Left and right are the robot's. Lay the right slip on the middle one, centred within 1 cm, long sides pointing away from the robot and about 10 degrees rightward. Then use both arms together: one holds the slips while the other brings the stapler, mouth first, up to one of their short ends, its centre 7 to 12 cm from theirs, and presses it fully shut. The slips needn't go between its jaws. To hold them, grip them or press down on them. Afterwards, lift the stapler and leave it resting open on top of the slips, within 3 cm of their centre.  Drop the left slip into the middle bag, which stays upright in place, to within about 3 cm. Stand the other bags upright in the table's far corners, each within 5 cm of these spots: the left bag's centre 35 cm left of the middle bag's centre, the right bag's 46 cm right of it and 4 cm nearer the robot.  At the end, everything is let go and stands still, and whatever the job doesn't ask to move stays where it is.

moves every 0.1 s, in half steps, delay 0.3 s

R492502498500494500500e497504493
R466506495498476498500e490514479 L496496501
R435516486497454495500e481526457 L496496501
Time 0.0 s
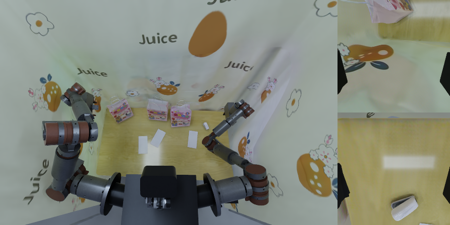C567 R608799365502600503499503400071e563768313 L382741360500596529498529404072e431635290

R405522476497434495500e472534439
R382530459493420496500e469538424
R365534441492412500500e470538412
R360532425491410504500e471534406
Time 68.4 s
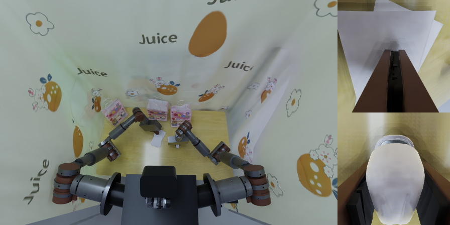C567 R516826324500600500600500508025e576787290 L478824344545585472586450489000e393780311

R451494463500508500500
R440498455500510500500 L500502500
R434500453500512500500
R434498455498512502500
R433498461498510502500e455482490
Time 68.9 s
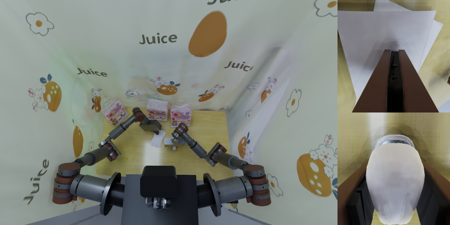C567 R510825320500600500600500504025e571786288 L478824344546585472586450489000e393780311

R433498469500510500500e457478499
R435498478500510500500
R434498482500510500500
R432498485500512500500 Le491496506
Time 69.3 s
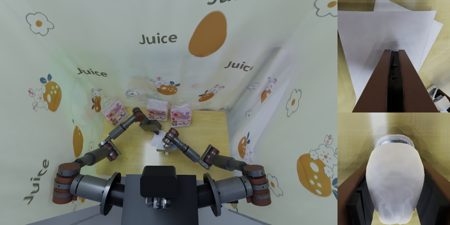C567 R495825310500600499600500493025e559783282 L478824344546585472586450489000e393779311

R432498485500512500500e467456548 Le491496506
R451498500500506500500e485456568
R474498525502502498500
R486500526
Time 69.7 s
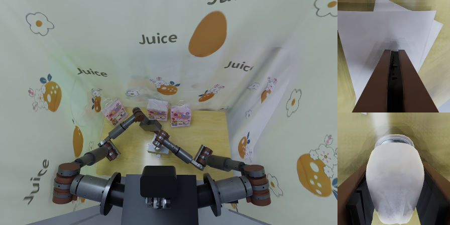C567 R482826307500600499599500485025e550778281 L479824344546584472586450489000e393779311

R497502526
R499504516e505488526
R500504510e509488526
R502502509
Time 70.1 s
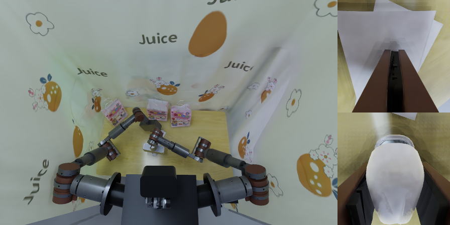C567 R474826309500600499598499481025e547770292 L479824344546585472586450489000e392779312

hold
hold
hold
R500500500500500500514
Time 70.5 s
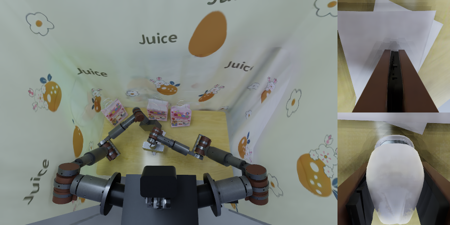C567 R473826311500600499598500482025e548769295 L479824344546585472586450489000e392779312

R500500500500500500511
hold
hold
hold
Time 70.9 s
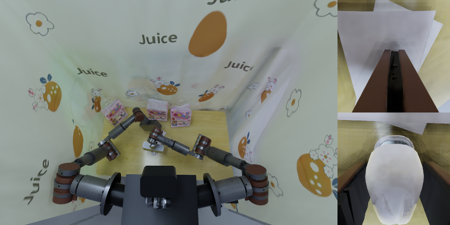C567 R473826311500600499598500482036e548769295 L479824344546585472586450489000e392779312

hold
R500480500
R500458500
R500450502
R500452502
R498474502e500486518
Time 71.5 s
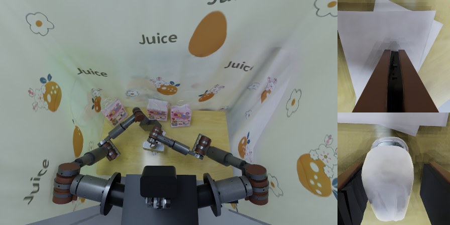C567 R474824311501600499598499482036e547768296 L479824344546585472586450489000e392779312

R498494502e503492515
hold
hold
hold
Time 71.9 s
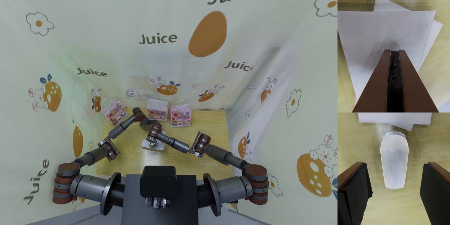C567 R473815311500600499598500482036e546765298 L479824344546585472586450489000e392779312

hold
hold
R502500502500498500470
R502500502500496500470
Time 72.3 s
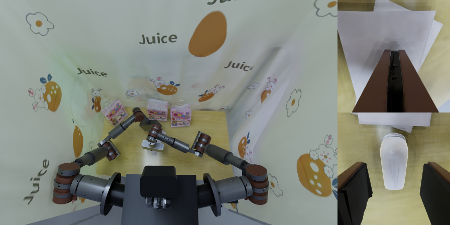C567 R473815311500600499598500482036e546765299 L479824344546585472586450489000e392779312

R500500502500498500490
R500500502e506490518
R500506502e508490520
R501510504
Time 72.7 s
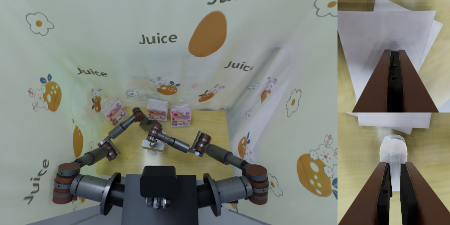C567 R474815312500600499598500482006e547765299 L479824344546585472586450489000e392779312

R502514502
R501516504
R501514504
R501512504e508490518
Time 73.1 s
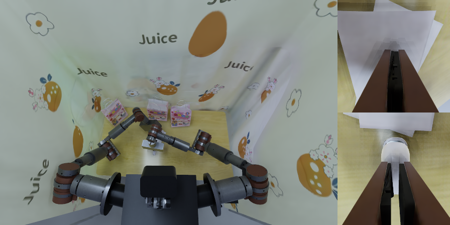C567 R473816312500600500598500483004e547764301 L479824344546585472586450489000e392779312

R502510502e508488522
R501506504
R500504500
R500504498
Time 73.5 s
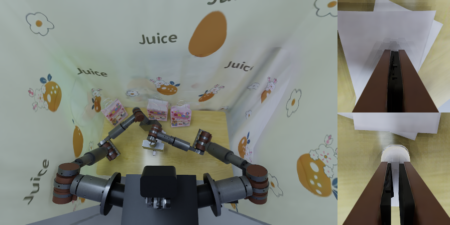C567 R473820313500600499599500483004e548764302 L479824344546585472586450489000e392779312

R502504500
Re505490515
R500502500e504488517
hold
hold
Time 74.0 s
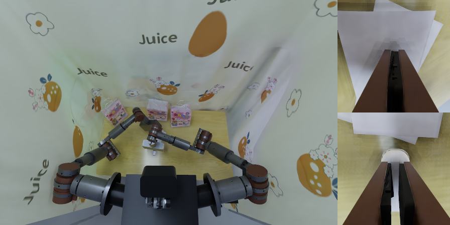C567 R474820313500600499599500483004e549763303 L479824344546585472586450489000e392779312

hold
hold
hold
hold
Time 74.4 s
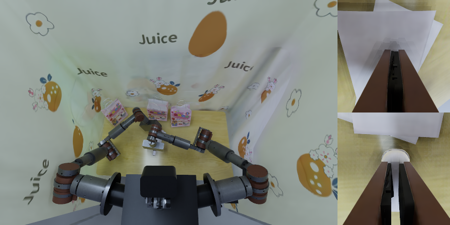C567 R473820313500600499599500483004e549762305 L479824344546585472586450489000e392779312

hold
R500492498 L500488500
R499484496 L500476500
R497474495 L498466502500500500536
